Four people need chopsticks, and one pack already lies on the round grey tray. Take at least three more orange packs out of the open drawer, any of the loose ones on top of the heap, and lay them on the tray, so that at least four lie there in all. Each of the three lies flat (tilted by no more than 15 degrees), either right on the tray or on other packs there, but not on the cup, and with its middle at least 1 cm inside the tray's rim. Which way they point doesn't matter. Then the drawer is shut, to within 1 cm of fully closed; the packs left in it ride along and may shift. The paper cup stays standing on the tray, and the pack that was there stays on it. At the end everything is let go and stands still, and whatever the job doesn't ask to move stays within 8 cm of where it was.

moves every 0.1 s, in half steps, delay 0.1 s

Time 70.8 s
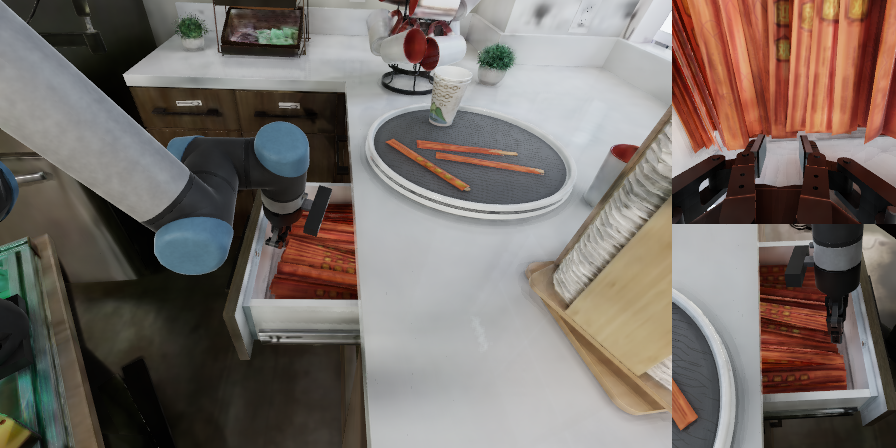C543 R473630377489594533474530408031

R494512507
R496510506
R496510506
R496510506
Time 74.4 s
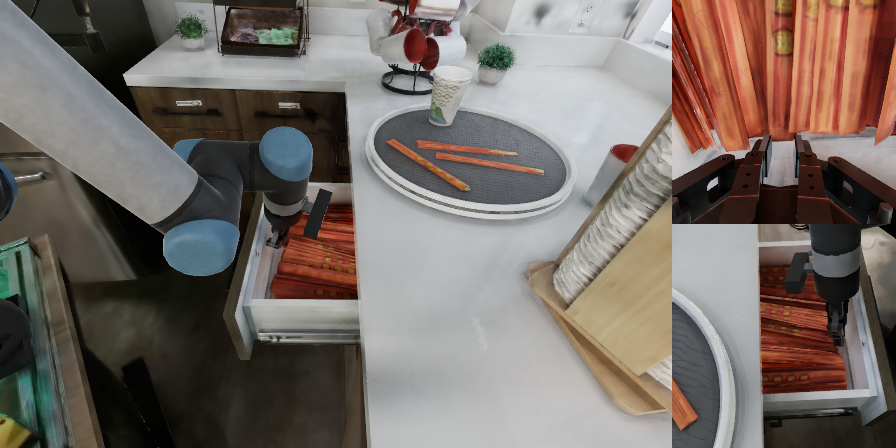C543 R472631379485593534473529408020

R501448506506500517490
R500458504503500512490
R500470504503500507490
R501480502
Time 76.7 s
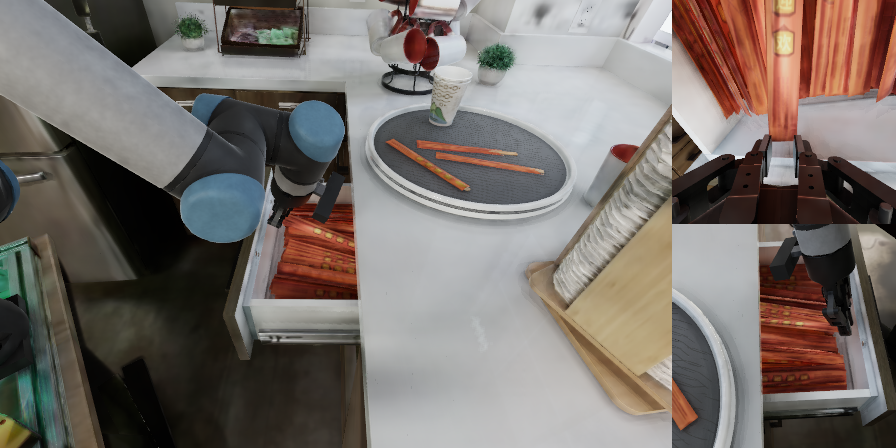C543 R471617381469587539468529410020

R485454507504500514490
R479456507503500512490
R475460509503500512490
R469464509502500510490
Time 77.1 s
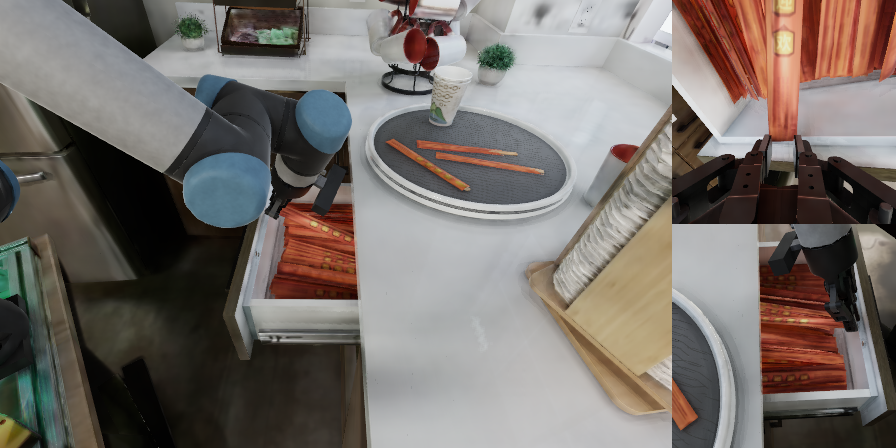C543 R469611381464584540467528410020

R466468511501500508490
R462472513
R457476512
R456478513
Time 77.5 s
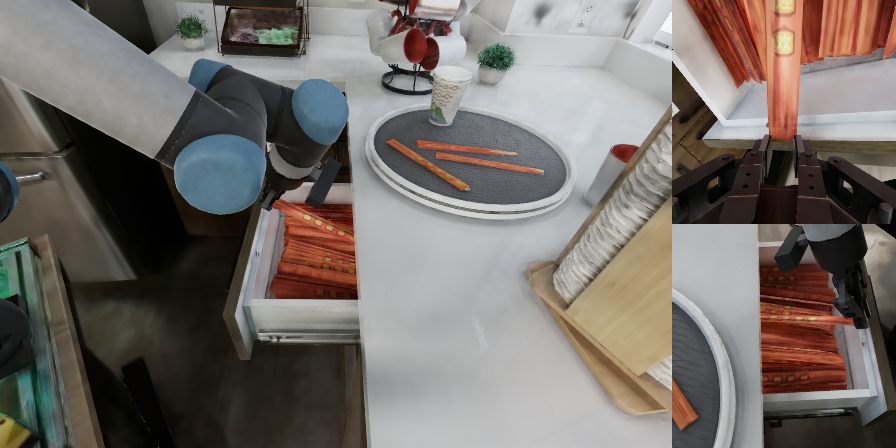C543 R466607383462583541466528410020

R453480512502500504490
R453480512
R451482513
R451482513500500504490
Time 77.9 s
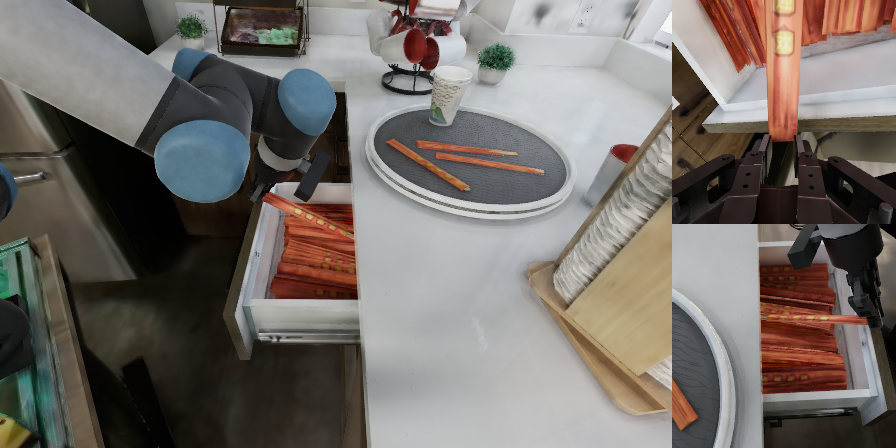C543 R461605384461583541465528411020

R451482513
R453480512
R452480510500498500490
R458476510498498490490
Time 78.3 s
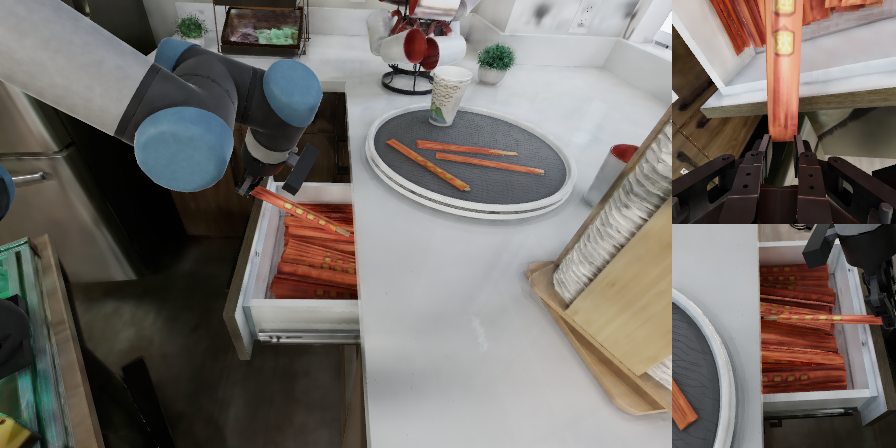C543 R456602386460582541465528411020

R462472508494500481490
R470468507491500469490
R477464504488500459490
R486462502485500452490
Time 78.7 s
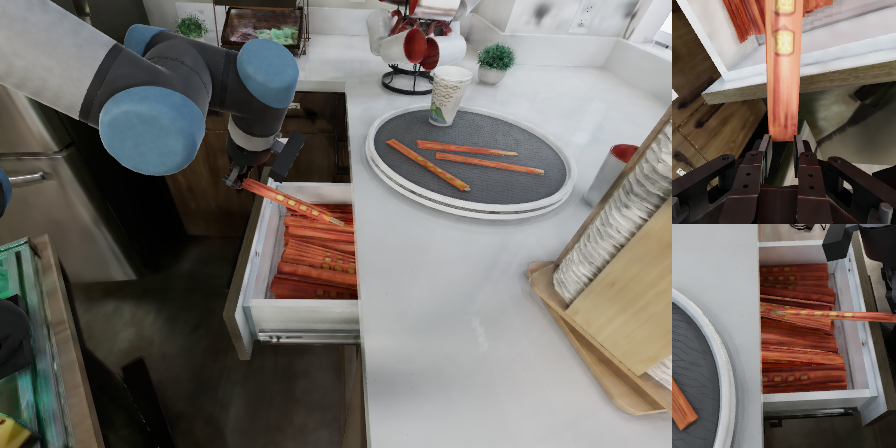C543 R452599387466586539467529410020

R491462500484500446490
R497462499484500444490
R499462498483500442490
R499472498488500457490
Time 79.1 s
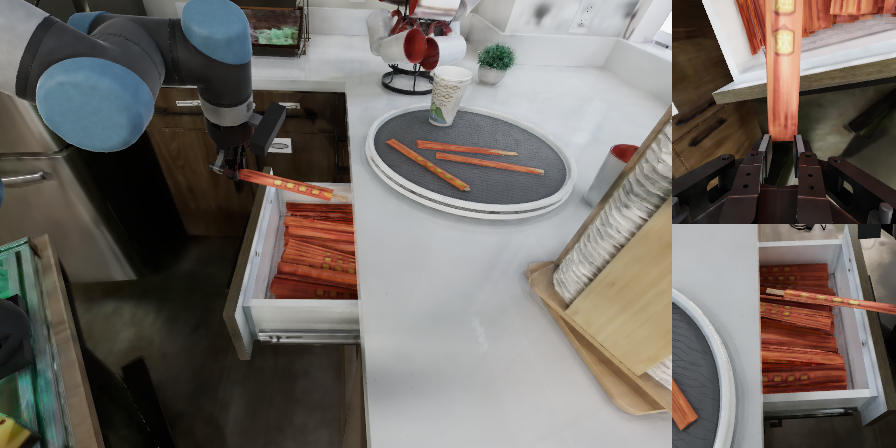C543 R451594387486593534474530408020

R497482499491500471490
R497490499495500485490
R497498499497500493490
R497500499
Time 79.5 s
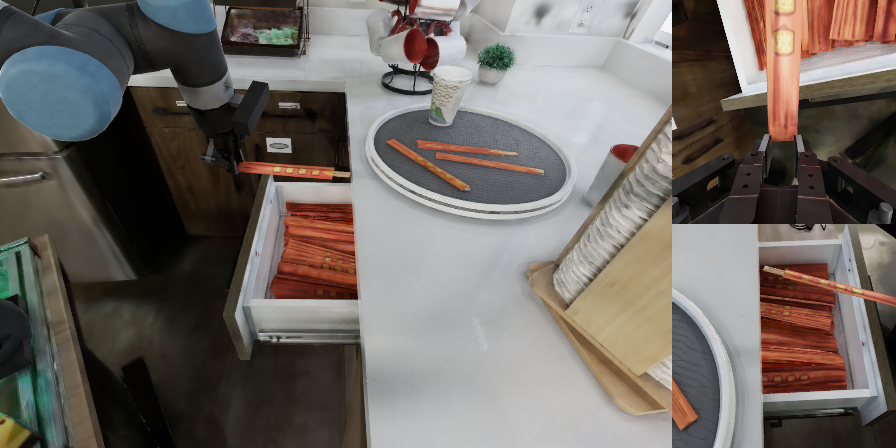C543 R451590387500595530478529407020

R495502498
R495504498
R497504499
hold
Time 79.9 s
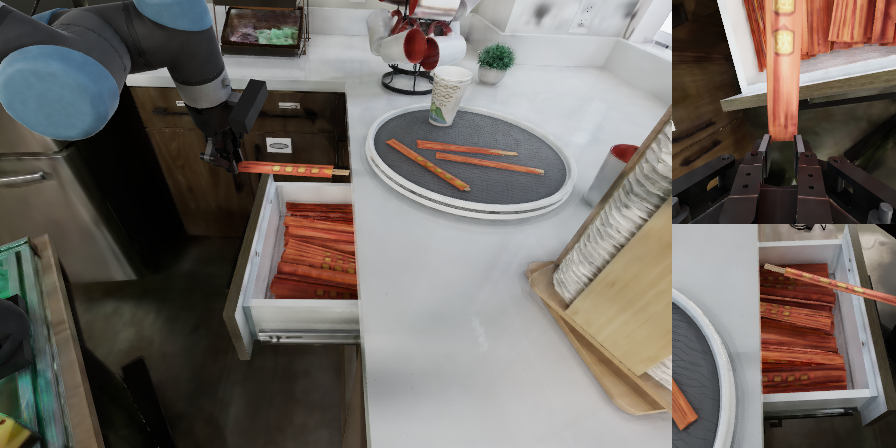C543 R451590387501596529479529407020

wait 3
R505498502
R518492507
R540484517
R568474529501498502490
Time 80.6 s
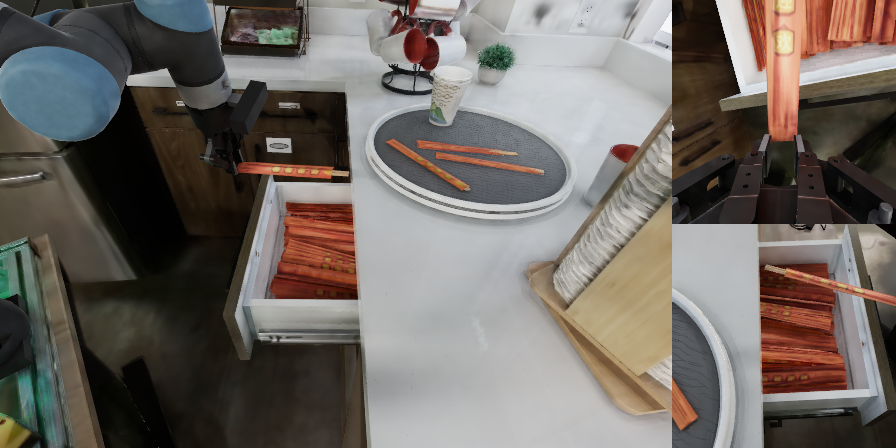C543 R451591387501596529478529407020

R598464542
R623456555500496504490
R648450565500494504490
R665448575501494506490
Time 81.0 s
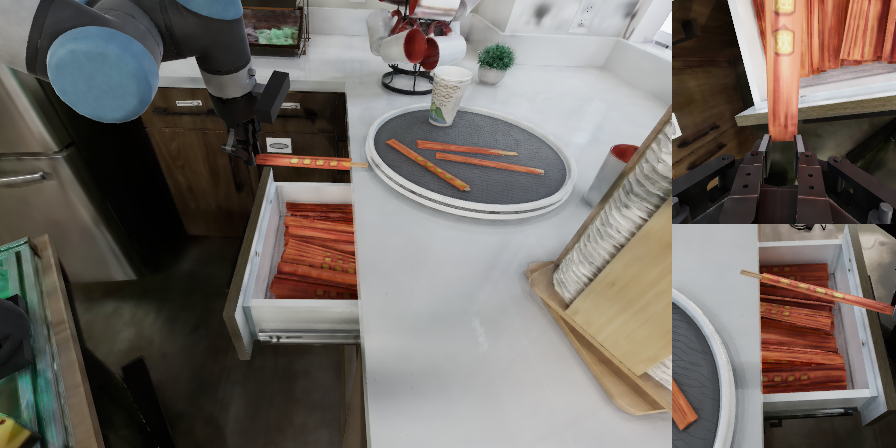C543 R461587391499596529479528406020

R680450584501492506490
R690454592499492507490
R695460597499492507490
R696468601499492507490
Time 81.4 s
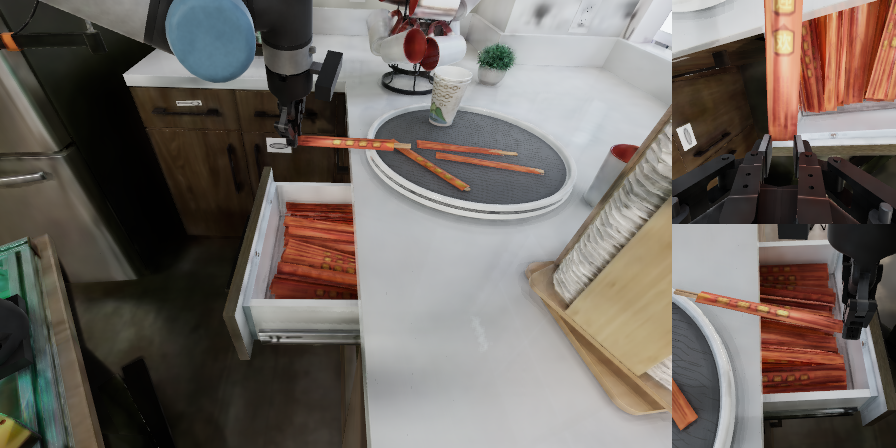C543 R482581400496596529481527406020

R693478602500492509490
R686488603500492509490
R675498602500492509490
R660508599500492509490
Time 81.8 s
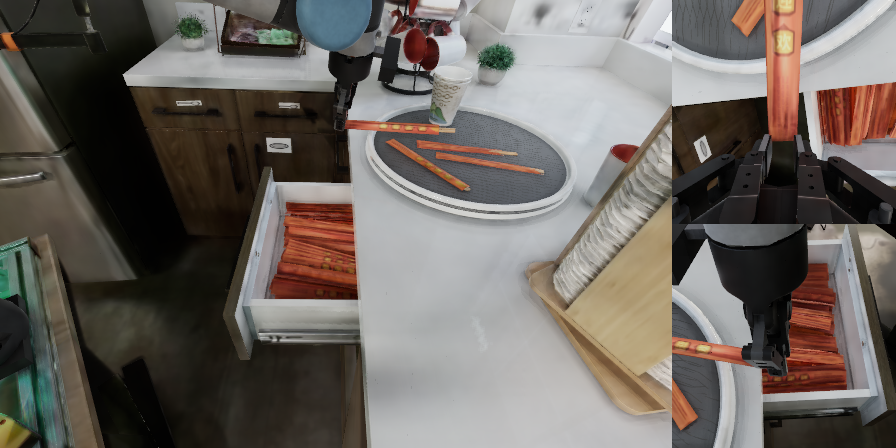C543 R505579412491596528482526405020

R645516593499492507490
R628524585499494507490
R611530577501494506490
R593532570501494506490
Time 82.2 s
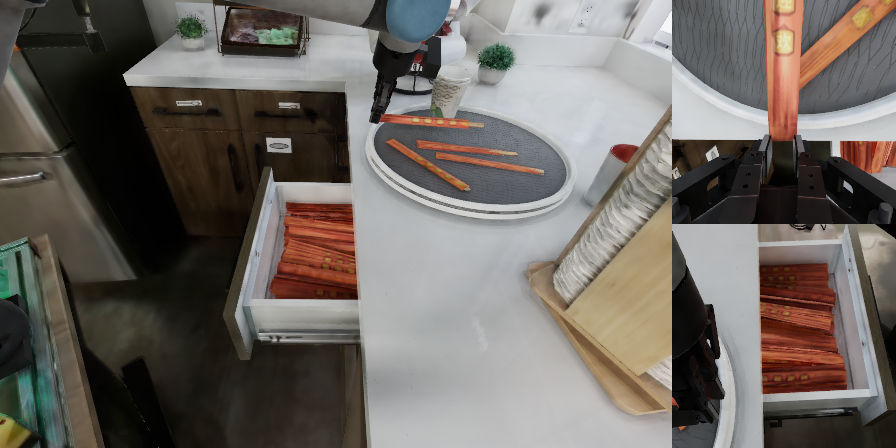C543 R523580423487595527484525404020

R577532560500494504490
R560530550500496504490
R546526539
R531518530
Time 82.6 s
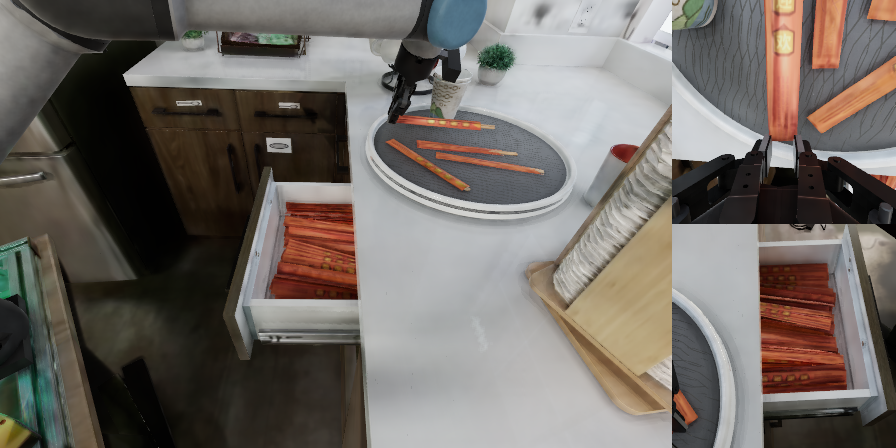C543 R533584431484595527486524404020

R520512520
R512506512
R505502506
R504500505
